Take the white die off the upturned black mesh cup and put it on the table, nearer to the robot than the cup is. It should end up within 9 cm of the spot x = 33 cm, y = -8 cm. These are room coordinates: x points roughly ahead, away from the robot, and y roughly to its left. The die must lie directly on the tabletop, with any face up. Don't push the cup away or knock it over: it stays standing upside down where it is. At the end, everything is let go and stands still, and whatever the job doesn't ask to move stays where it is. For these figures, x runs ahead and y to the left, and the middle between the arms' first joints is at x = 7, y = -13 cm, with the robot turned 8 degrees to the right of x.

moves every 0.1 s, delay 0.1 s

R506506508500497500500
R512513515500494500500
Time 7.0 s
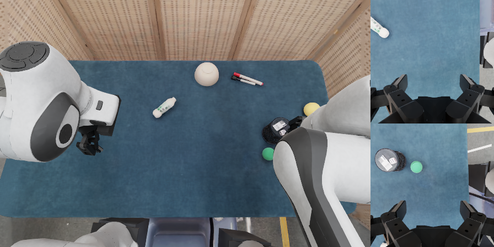C569 R570641278502600498489498401085e554557162 L443644292499600496488496401085e431556178

R524526530500488501500
R535540542499484501500
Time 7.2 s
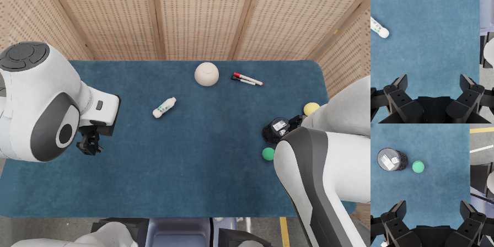C569 R571642280502600499492500400085e555556163 L443644292499600496488496401085e431556178

R542553550498481501500
R545560555497480500500
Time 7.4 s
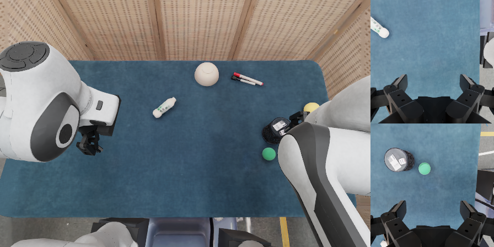C569 R575646285501600502500502400085e556554169 L443644292499600496488496401085e431556178

R543565556497479500500
R541567555497478499500
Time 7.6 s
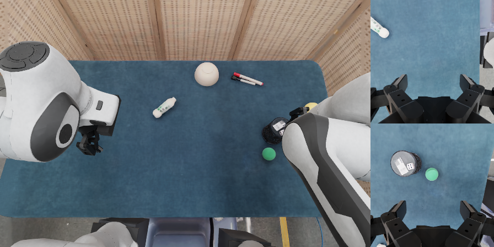C569 R582654292500600502510502400085e559551180 L443644292499600496488496401085e431556178

R535563548497481499500
R529559542497484499500
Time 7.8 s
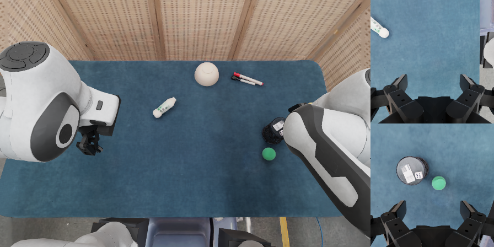C569 R588663299500600502520502402085e562549193 L443644292499600496488496401085e431556178

R520547532498489500500
R513536524498494501500
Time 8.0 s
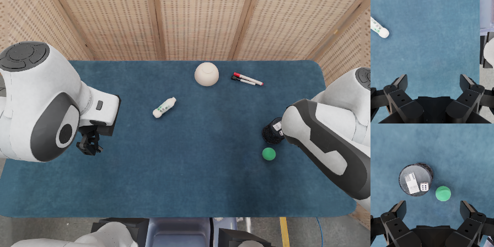C569 R592671305501600501527500404085e564549205 L443644292499600496488496401085e431556178

R506522516499497501500
R502511510
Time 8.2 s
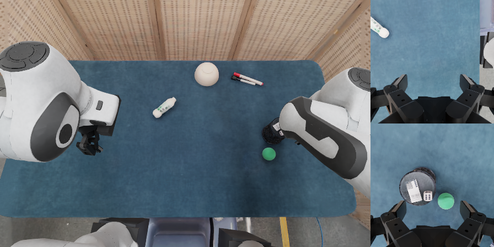C569 R594677307501600499530499405085e565550212 L443644292499600496488496401085e431556178

R499505507
R498502505
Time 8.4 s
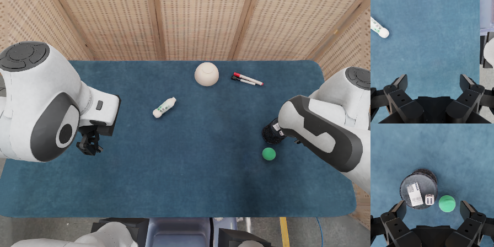C569 R595678308501600499531499405085e565551214 L443644292499600496488496401085e431556178

R498503504
R498503504
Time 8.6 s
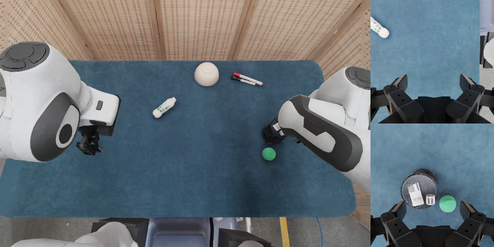C569 R595678309501600499531499405085e565551214 L443644292499600496488496401085e431556178

R499503503
R500503503
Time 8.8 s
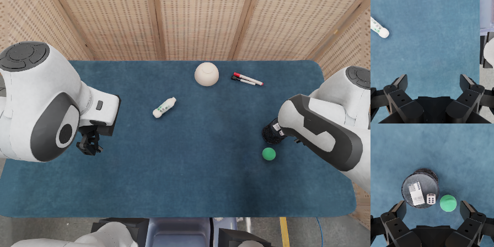C569 R594678309501600500531499405085e565551214 L443644292499600496488496401085e431556178

R501503502
R501503502
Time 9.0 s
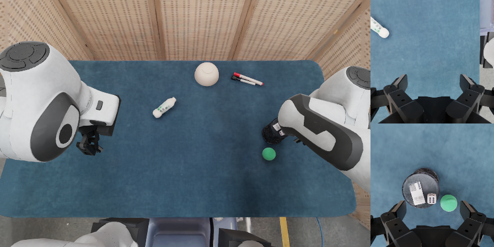C569 R594678309500600500531500405085e565551214 L443644292499600496488496401085e431556178

R500503501
hold
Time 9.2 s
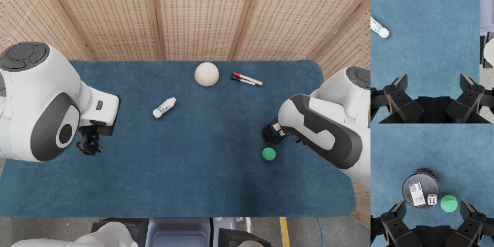C569 R595679309500600500531500405085e565551215 L443644292499600496488496401085e431556178

hold
hold
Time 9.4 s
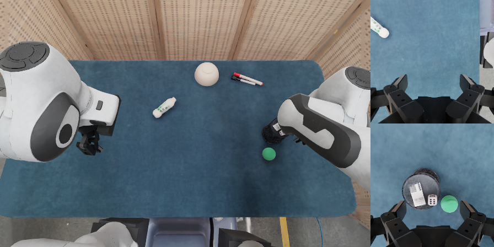C569 R595679310500600499531499405085e565551216 L443644292499600496488496401085e431556178

hold
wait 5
R498508499500500500460
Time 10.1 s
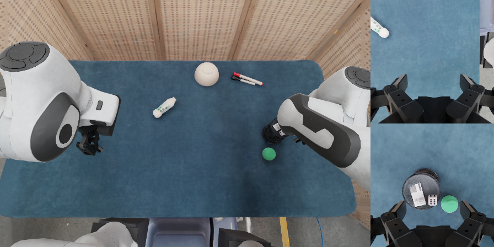C569 R595679310500600499531499405085e565551216 L443644292499600496488496401085e431556178

R496518499500500500460
R495524499500500500461
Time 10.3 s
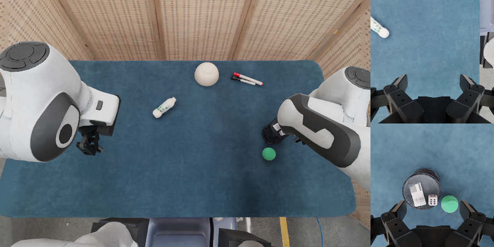C569 R594679310500600500531500405077e565551216 L443644292499600496488496401085e431556178

R495528498500500500476
R496522497500500500491
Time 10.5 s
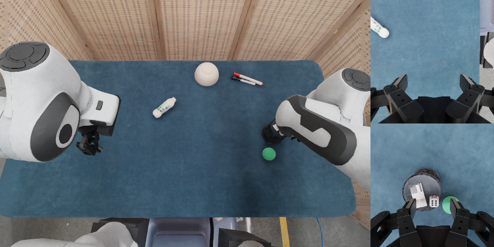C569 R594682310500600500531500405050e565552218 L443644292499600496488496401085e431556178

R498514497
R498507497
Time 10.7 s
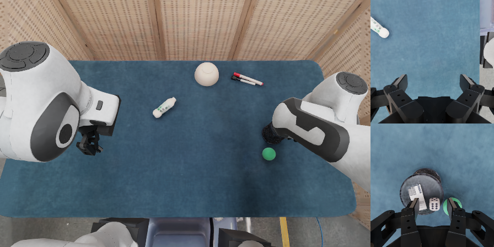C569 R594685310500600500531500405045e566552220 L443644292499600496488496401085e431556178

R498503497
R498501497
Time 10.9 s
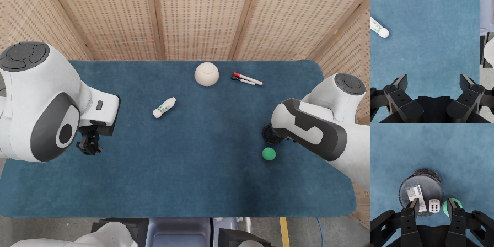C569 R594686310500600500531500405045e566552221 L443644292499600496488496401085e431556178

R498501497
R498501497
R498501497
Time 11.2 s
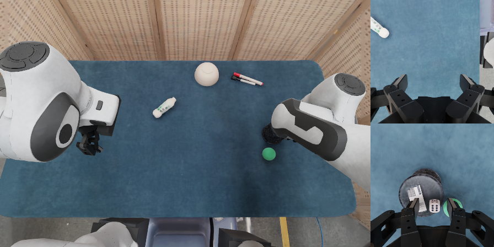C569 R594686310500600500531500405045e566552221 L443644292499600496488496401085e431556178

R498501497
R499500498
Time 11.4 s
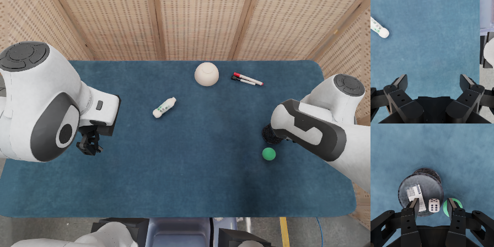C569 R593687310500600500531500405045e566552221 L443644292499600496488496401085e431556178

R500499499
R500498499
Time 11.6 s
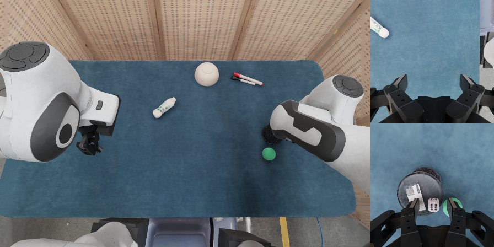C569 R593687310500600500531500405045e566552221 L443644292499600496488496401085e431556178

R501498499
R501498499
R501498499
R501498499
R500498499
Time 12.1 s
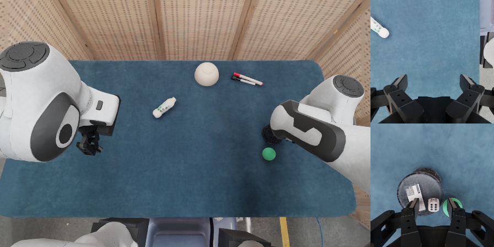C569 R593687310500600500531500405045e566552221 L443644292499600496488496401085e431556178

hold
hold
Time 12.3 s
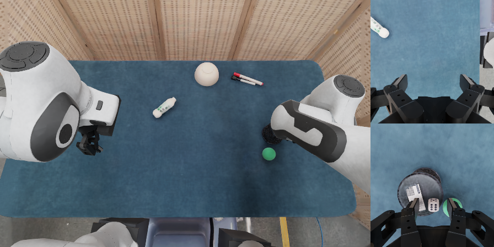C569 R593687310500600500531500405045e566552221 L443644292499600496488496401085e431556178

hold
hold
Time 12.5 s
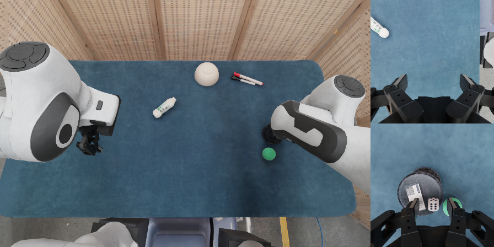C569 R593687310500600500531500405045e566552220 L443644292499600496488496401085e431556178

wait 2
R500500500499500500460
R500500500499500500460
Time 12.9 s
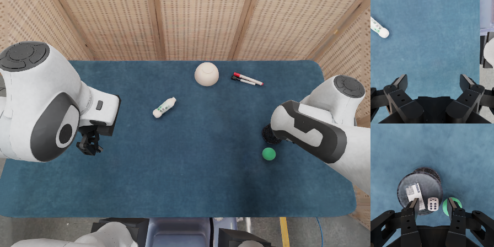C569 R593687309500600500531500405045e565552220 L443644292499600496488496401085e431556178

R500500500499500500460
R501500500499500500470
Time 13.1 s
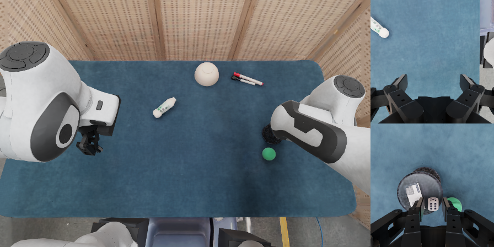C569 R593687309500600500531500405023e565552220 L443644292499600496488496401085e431556178

R501500500499500500484
R501500500499500500484
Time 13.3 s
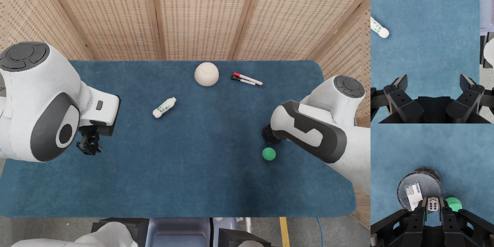C569 R593687309500600500531500405017e565552220 L443644292499600496488496401085e431556178

R501500500499500500484
hold
hold
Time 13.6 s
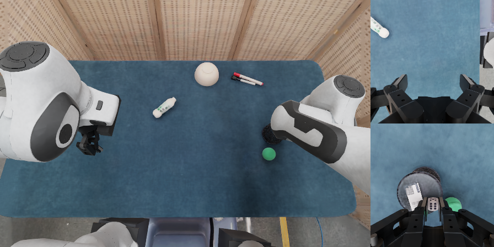C569 R593687309500600500531500405017e565552220 L443644292499600496488496401085e431556178

hold
hold
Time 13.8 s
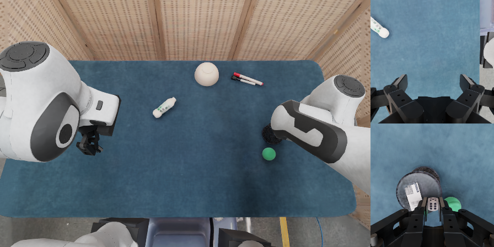C569 R593687309500600499531500405017e566552220 L443644292499600496488496401085e431556178

R500490502
R499480502
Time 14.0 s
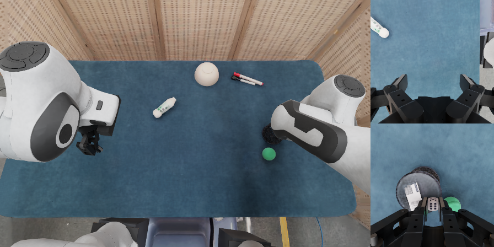C569 R593686309500600499531499405017e565552220 L443644292499600496488496401085e431556178

R496473501
R493469499
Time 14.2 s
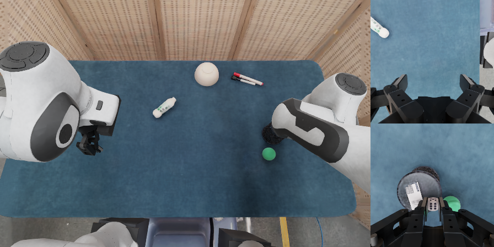C569 R593685309499600499531499405017e565552219 L443644292499600496488496401085e431556178

R494477498
R496486497
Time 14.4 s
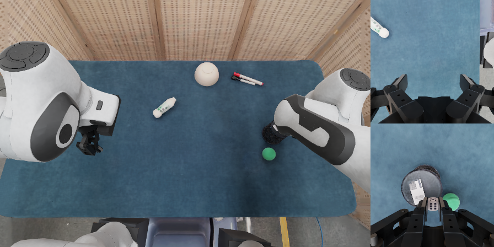C569 R592680310499600499532499405017e565551216 L443644292499600496488496401085e431556178

R499494497
R500500497
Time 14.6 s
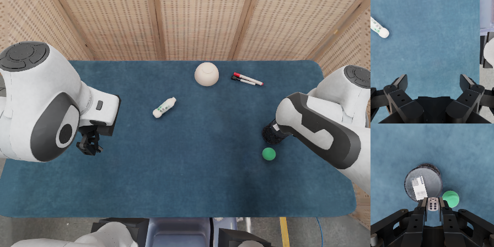C569 R591678310498600500532500405017e565551214 L443644292499600496488496401085e431556178

R500502497
R500502497
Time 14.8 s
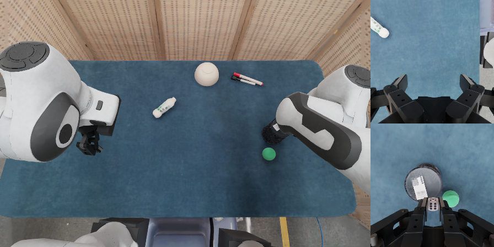C569 R591677310499600500532500405017e565551214 L443644292499600496488496401085e431556178

R499502497
R499501498
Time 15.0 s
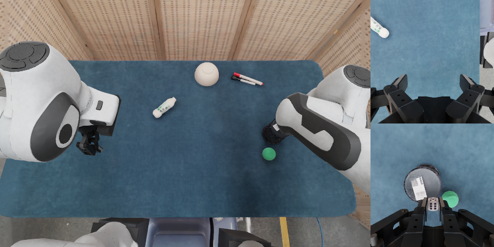C569 R592678309499600499532499405017e565551214 L443644292499600496488496401085e431556178

hold
hold
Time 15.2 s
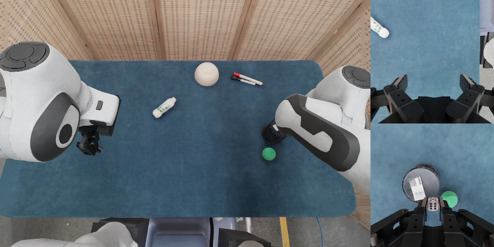C569 R592678309500600499531499405017e565551214 L443644292499600496488496401085e431556178

hold
hold
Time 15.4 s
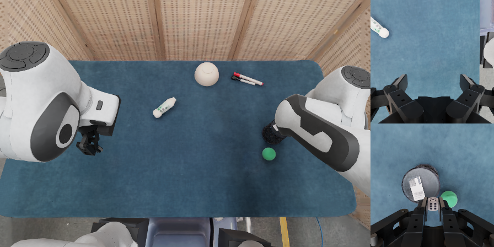C569 R592678309500600499531499405017e565551214 L443644292499600496488496401085e431556178

hold
hold
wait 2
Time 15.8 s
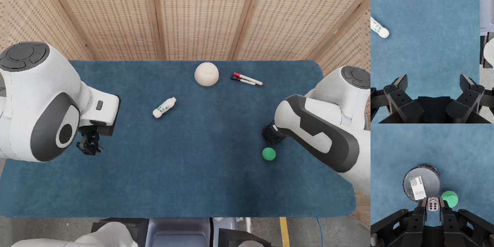C569 R591678309500600499531499405017e565550214 L443644292499600496488496401085e431556178

hold
hold
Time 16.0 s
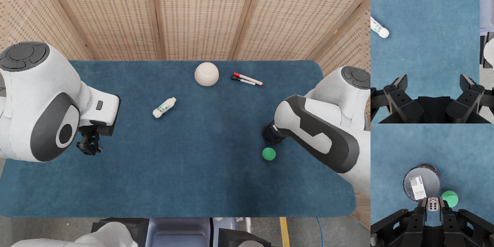C569 R591678309500600499531499405017e564550213 L443644292499600496488496401085e431556178

hold
R488501496
R476500491
R453501483
